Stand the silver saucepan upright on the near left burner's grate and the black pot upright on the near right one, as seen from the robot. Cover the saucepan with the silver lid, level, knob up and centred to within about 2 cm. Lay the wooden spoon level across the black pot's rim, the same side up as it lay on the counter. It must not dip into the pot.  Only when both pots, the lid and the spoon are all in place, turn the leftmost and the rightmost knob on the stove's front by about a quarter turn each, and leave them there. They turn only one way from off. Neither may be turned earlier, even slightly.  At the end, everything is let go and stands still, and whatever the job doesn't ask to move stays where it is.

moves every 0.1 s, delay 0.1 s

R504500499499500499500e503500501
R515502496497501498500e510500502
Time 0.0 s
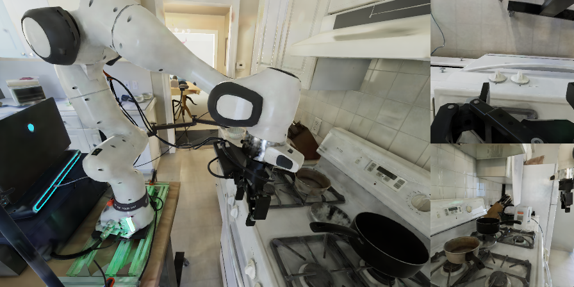C527 R522595332487599489481508598086e421495374

R531504492493501495500e522500504
R551508488490502492500e537501504
R570514486488502490500e551504501
R586521487489502488500e563507495
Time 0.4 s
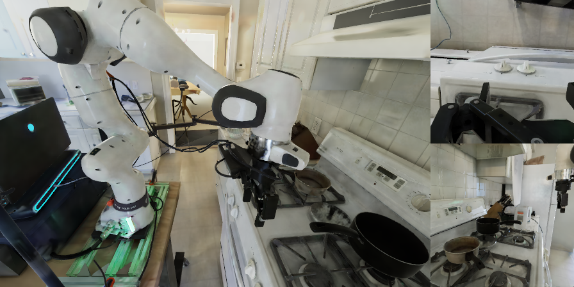C527 R530597331493599484482514597086e425496375

R599528493492501485500e571512486
R608533500497501482500e573517476
R612533508502502479500e570522466
R612527515507503477500e563526457
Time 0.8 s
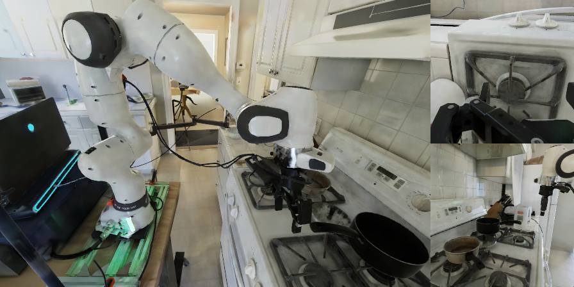C527 R556604332510597478485524596086e441498373

R610516520512504474500e553529449
R604502521516505472500e542530445
R594488517518506472500e531529446
R580477512517506474500e522527451
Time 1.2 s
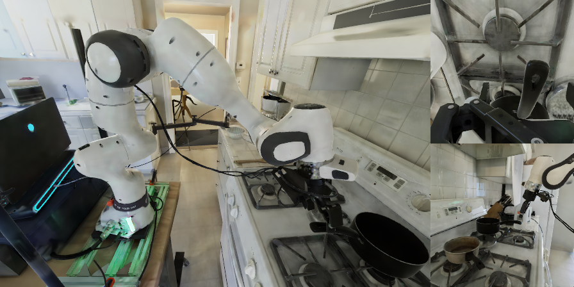C527 R585610340533593488493516598086e456505362

R564473507515506478500e514523458
R545476503511505484500e509517469
R528484501507503490500e505511480
R516490500504502495500
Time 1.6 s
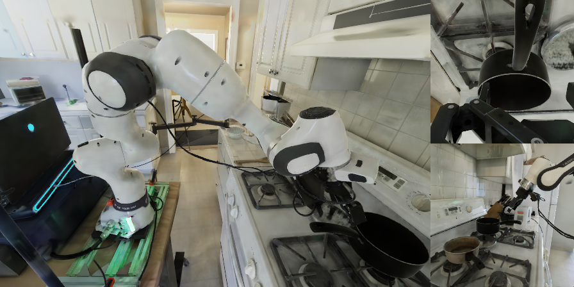C527 R602604342551586498500502600086e460510351

R510494500502501497500
R507495499
R506495499
R505495498
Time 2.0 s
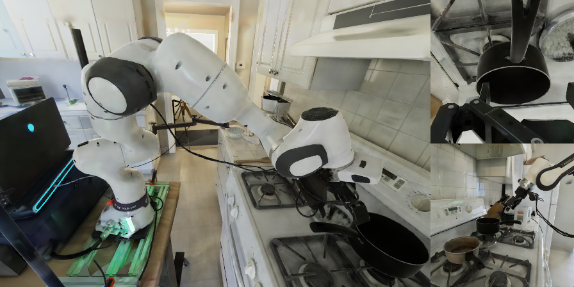C527 R604603343553585500501500600086e461511350

R504496498
R503498498
R502500499
hold
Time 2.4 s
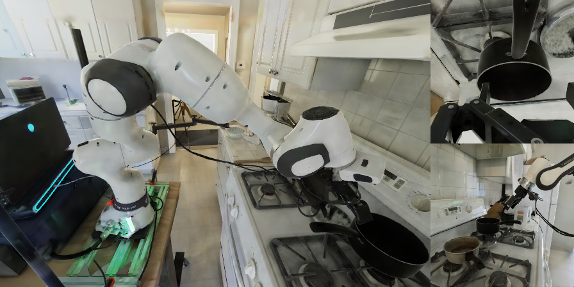C527 R605602342554584500501500600086e461512349

hold
hold
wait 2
R503513500500500496500
R507526500500499492500
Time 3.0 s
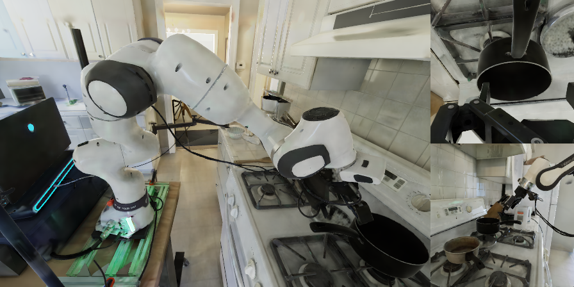C527 R605602342555584500501500600086e461512348

R509541500500499489500
R510552501500499488500
R510553502500499489500
R510548502500500490500
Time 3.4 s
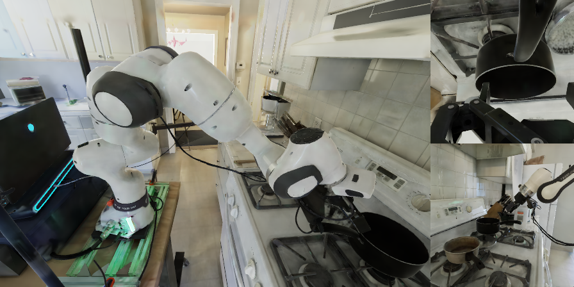C527 R609612342564577500500500600086e466517346

R511540501499500491487
R511533500499501492487
R509519498498501495460
R508508497498501497460
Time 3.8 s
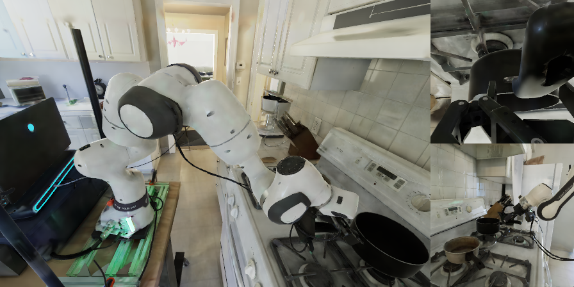C527 R611626344570571502499498600073e475523347

R506498494498501498460
R505494493499501499460
R503495492499501499460
R501497493499501500460
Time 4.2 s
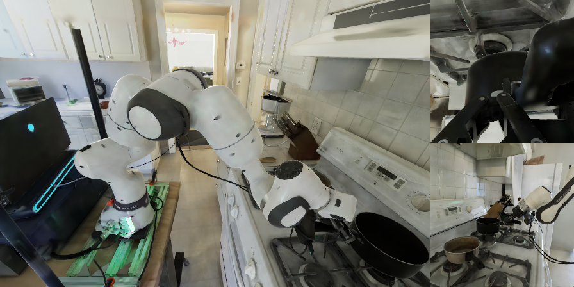C527 R612627344572570501499499600037e477525349

R500499495499501500467
R500499498499500500474
R500499498499500500474
R500499498499500500474
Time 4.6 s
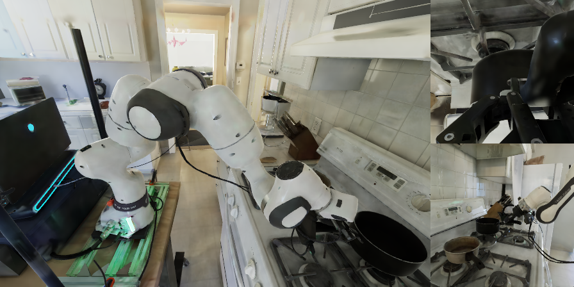C527 R613627343572569501500499600025e478525349

R500499498
R499499498
hold
hold
R496486498500500499490
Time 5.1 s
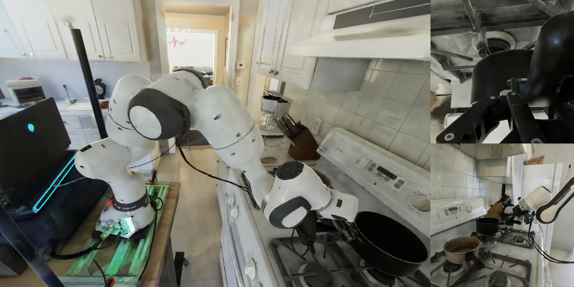C527 R613627343572569500500500600025e477525349

R493473498500500497490
R490462498500500496490
R488452500500500495490
R489457504500499495490
R491466506500499496490
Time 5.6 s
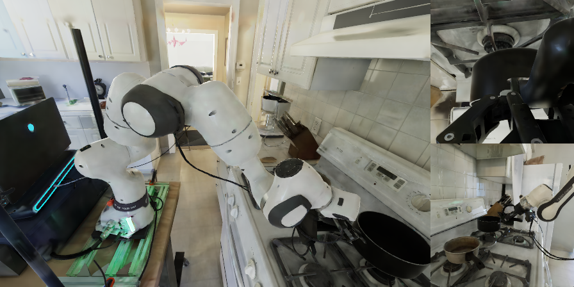C527 R612622340573568500501500600025e475523348

R493477508
R495483509
R496485509
R498484508
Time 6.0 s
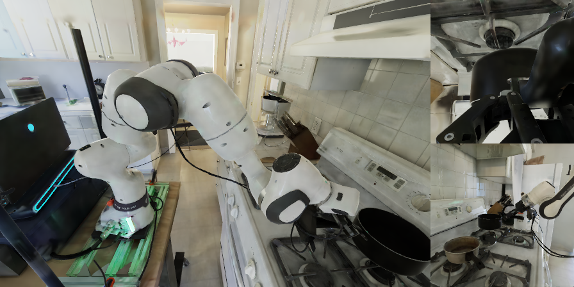C527 R610618340574567499501501600025e473520349

R498484506
R499487504
R499492501
R499497500
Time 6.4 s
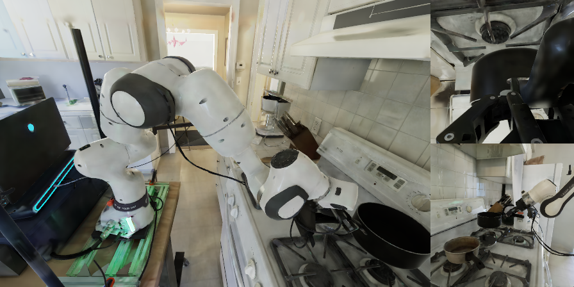C527 R610615342575566500500500600025e471519349

hold
R501502500
R502502500
R502501500
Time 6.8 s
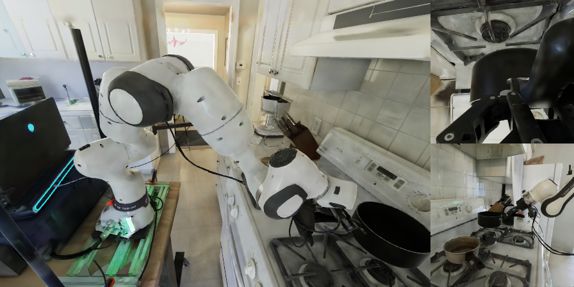C527 R609614342575566500500500600025e471518350

R503501500
R503501500
R503501500
R503501500
R503501500
R501501506500508500490
R500501513500515500490
R499499519500522501490e517486593
R496492525500527501490e511486612
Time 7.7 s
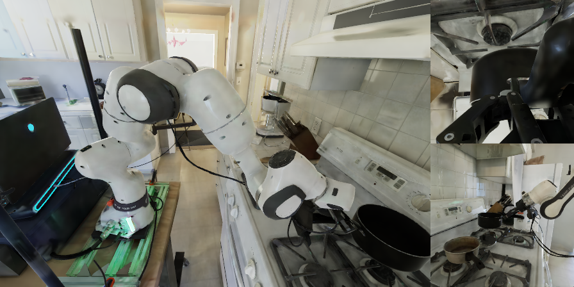C527 R610617343575566497505500600025e473518355

R491485526500530501490e502489622
R488480521500534500490e495495626
R484479515500537499490e488504630
R482481512499539500490e484514633
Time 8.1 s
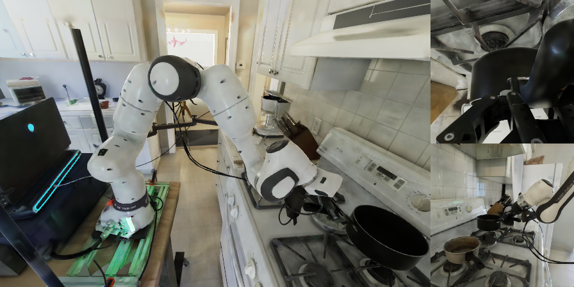C527 R610619350572568484522500597025e478518379

R482483512499540500490e482526632
R482484513498539500490e480537628
R476484514498532499490e475533609
R472484512497524498490e471527586
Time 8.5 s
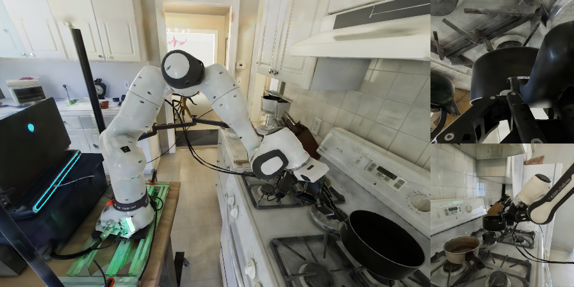C527 R604618354561570464552499586025e474520405

R465487501496515498490
R457494485496509499490
R449499470497507501490
R446499465498506501490
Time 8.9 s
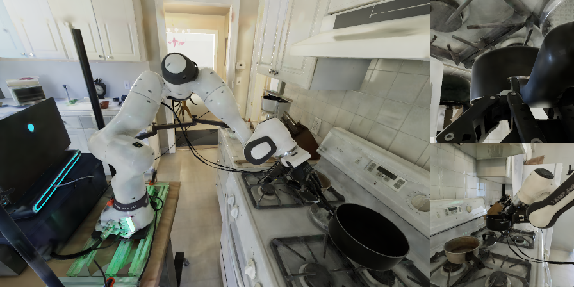C527 R597615360557568454563499578025e466524424

R446498468499504501490
R445498475501503501490
R445499480
R445500482502502501490
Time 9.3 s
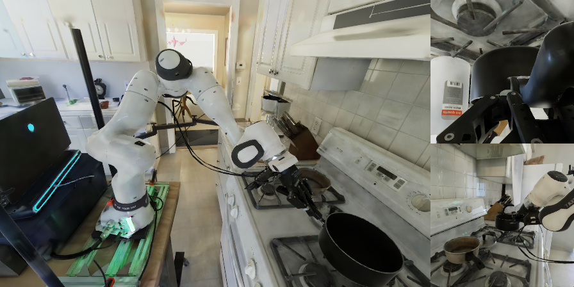C527 R584615352555567450566501575025e461522425

R447504483
R452507484
R460507486
R470509488
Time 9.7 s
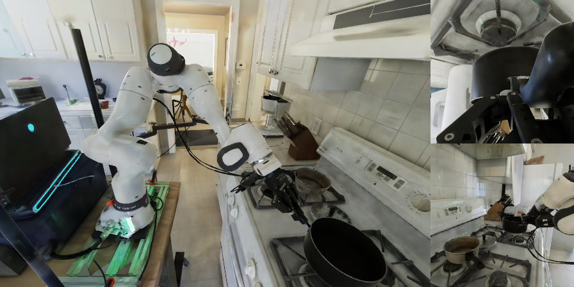C527 R571618349554567450568500574025e456518424

R478509490
R484509491
R488510492
R491508491
